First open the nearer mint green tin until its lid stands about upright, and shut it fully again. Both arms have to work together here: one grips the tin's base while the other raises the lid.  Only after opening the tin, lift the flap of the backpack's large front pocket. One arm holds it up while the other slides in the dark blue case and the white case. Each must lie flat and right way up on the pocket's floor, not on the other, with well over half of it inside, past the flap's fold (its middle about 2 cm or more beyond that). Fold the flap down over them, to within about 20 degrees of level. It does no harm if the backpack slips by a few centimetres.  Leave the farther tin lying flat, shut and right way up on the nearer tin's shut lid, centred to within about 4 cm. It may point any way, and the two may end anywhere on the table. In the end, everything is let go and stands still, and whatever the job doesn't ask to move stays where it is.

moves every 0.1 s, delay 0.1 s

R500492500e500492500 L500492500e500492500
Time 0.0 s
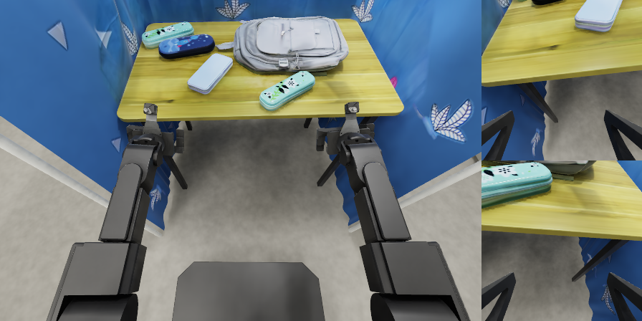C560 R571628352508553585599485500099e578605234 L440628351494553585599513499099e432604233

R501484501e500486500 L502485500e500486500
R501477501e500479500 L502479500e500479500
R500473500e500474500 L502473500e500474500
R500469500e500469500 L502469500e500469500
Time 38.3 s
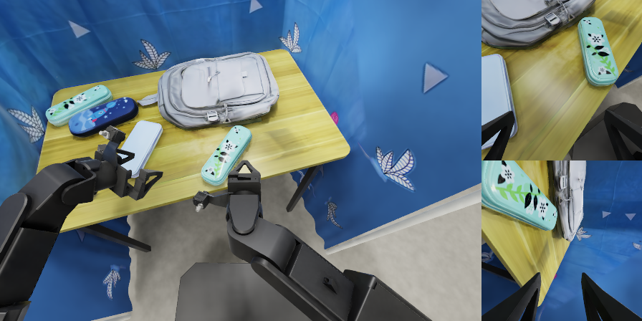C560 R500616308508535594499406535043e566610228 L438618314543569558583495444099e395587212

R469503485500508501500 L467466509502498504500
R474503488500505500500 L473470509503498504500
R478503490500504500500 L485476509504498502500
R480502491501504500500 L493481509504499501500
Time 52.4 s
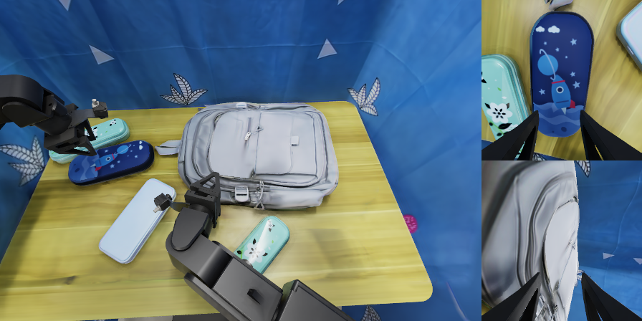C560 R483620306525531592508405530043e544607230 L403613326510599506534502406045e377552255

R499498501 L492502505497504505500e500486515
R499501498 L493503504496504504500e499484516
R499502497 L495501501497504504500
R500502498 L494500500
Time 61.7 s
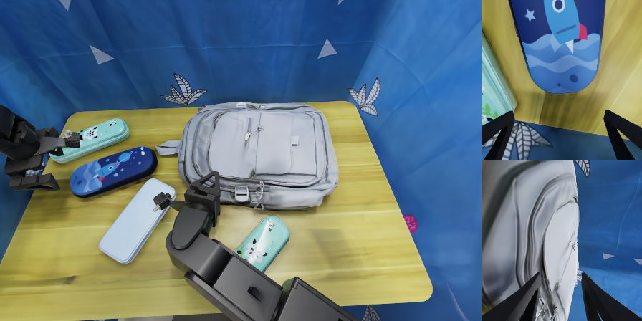C560 R483619307525529592508404528043e544607231 L383619312496600501532502405099e371544245

R502506505 L499537489499493497500
R502505504501500499500 L505538489498495496500
R503504504 L506532495499497497500
R503505504501501499500 L504527495499497498500
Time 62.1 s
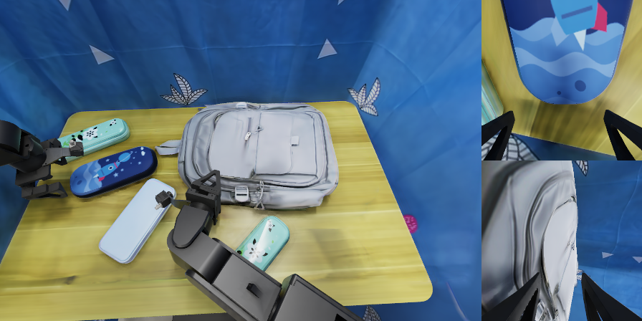C560 R483620308526527593508404526043e544607232 L381630310499600501539501408099e372548245

R503504504 L504519494
R503504504 L507516496499500497500
R502503504 L510515499500500496500
R502503504 L511515500500499496500
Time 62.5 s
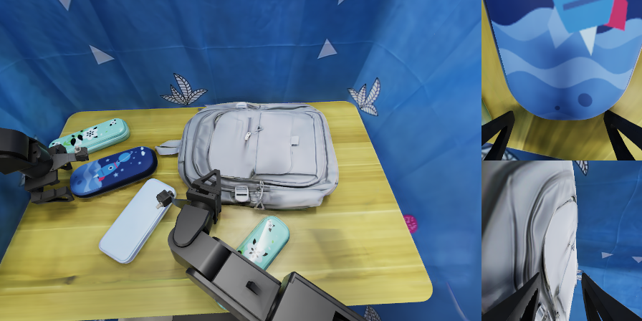C560 R483620309526526593507404525043e544607233 L381635309501600502541501409099e373550245

R502503503 L509511499
R503502503 L508507499500500498500
R503502504 L509505500500500497500
R503502505 L512506500501501496500
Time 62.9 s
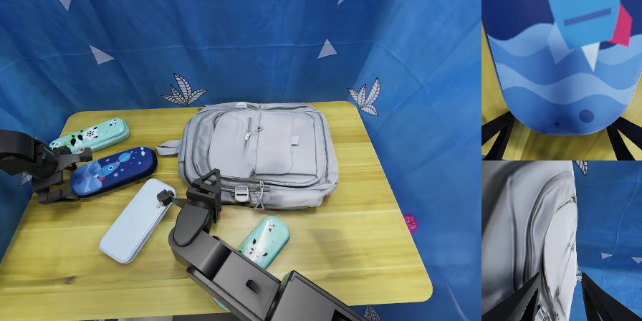C560 R483621310526526593507403525043e544607233 L383636310503600503541501409099e373552246

R503503504 L514506501501501496500
R502503503 L513506500500501497500
R502503502 L512506499500500497500
R502502502 L509506498
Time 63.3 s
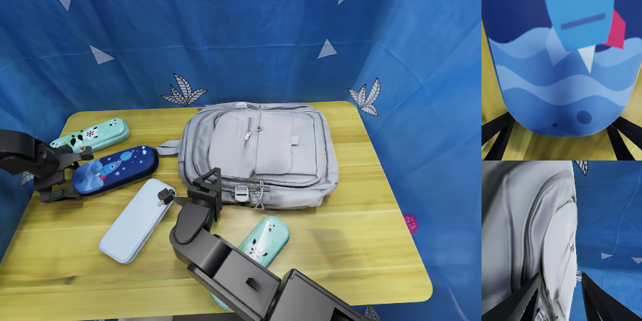C560 R483621311526526593507403525043e544607234 L384636311506600504541501409099e374552246

R502502502 L508506497
R502502502 L508505497
R501502501 L508505497
L507504498
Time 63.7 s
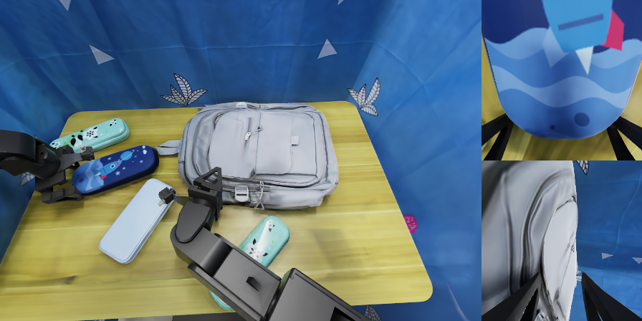C560 R484621311526526593507403525043e544607234 L385637311507600504542501409099e374552246

L505503499
L502501500
hold
hold
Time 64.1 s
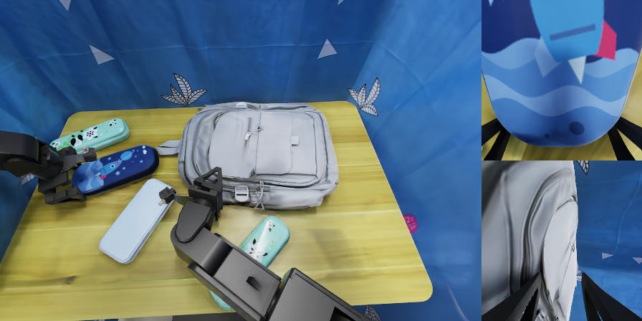C560 R484621311526526593507403525043e544607234 L386637310507600504541500409099e374553246

hold
R500502501
R500503502500499499500
R500503505
R500501507
R501500508
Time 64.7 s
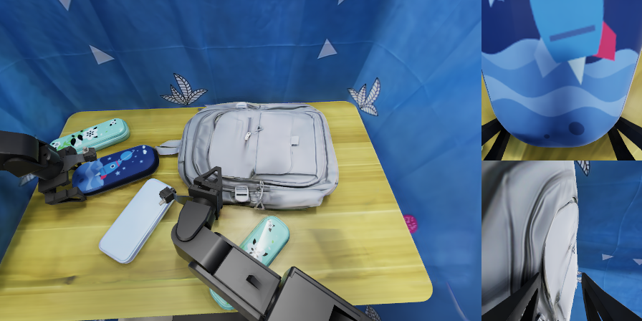C560 R484622313526526593506403525043e544607235 L386637310507600504541500409099e374553246

R501500508
R501501508
R502501505e503500509
R502502503e503500507
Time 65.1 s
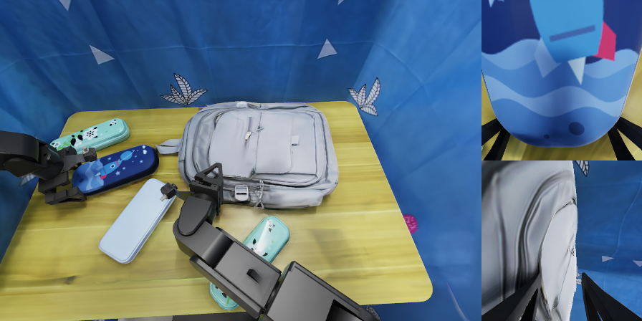C560 R484622315525526593507404525043e544607237 L386637310507600504541500409099e374553246

hold
R501502499
hold
hold
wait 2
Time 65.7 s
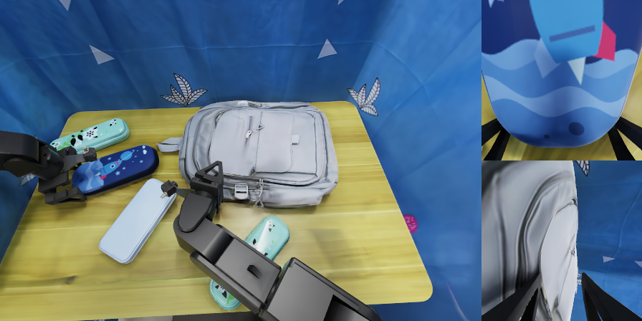C560 R484622316525526593507404525043e544607238 L386637310507600504541500409099e374553246

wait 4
R500499501
R500496502
R501493504
R501491505500501501500
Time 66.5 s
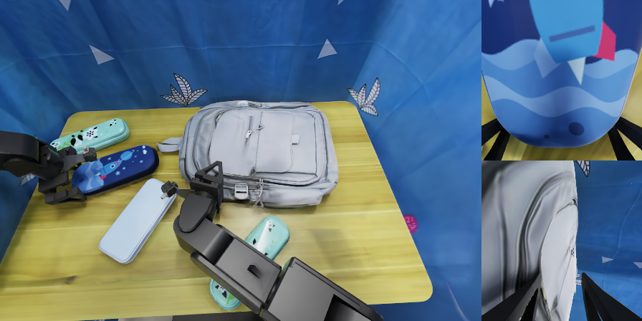C560 R484622316525526593505404526043e544607238 L386637310507600504541500409099e374553246

R501490506
R500487507501502502500
R500485508502502503500
R499483510502502504500
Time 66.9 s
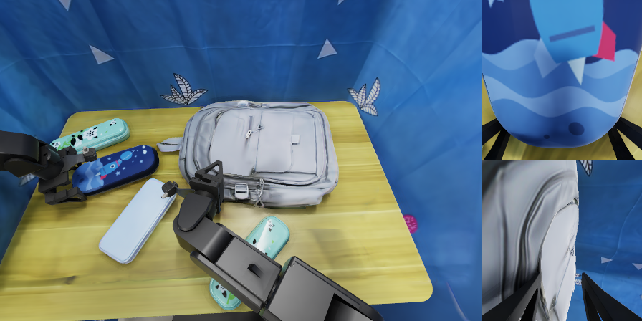C560 R485621316526527593503404527043e545606239 L386637310507600504541500409099e374553246

R499484509502502504500
R499486508502502504500
R500488506501501503500
R500489506501501503500
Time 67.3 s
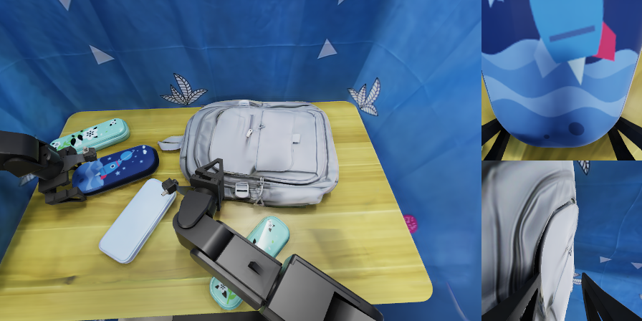C560 R485620317527527593503404527043e545606239 L386637310507600504541500409099e374553246

R499489506502501504500
R498490505502501504500
R499492505
R500495503
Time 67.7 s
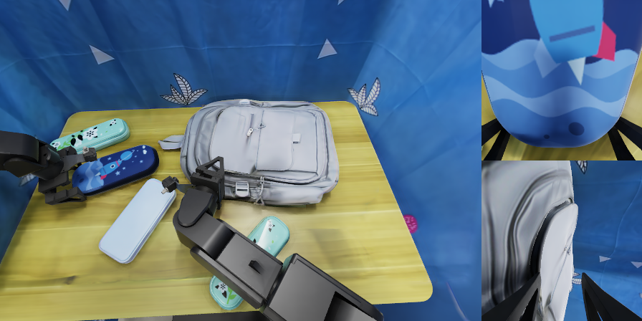C560 R485618318527526593505403526043e545606240 L386637310507600504541500409099e374553246

R499497502
R498499500
R497501498
R497502498
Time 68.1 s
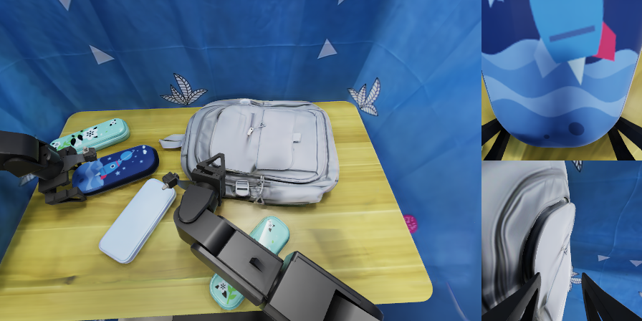C560 R486617319528525593506403525043e545606240 L386637310507600504541500409099e374553246

R498502498
R499503498
R499503498
R499502498
R499502499
R500502499
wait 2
R498501494500501499500
R496500488500502499500
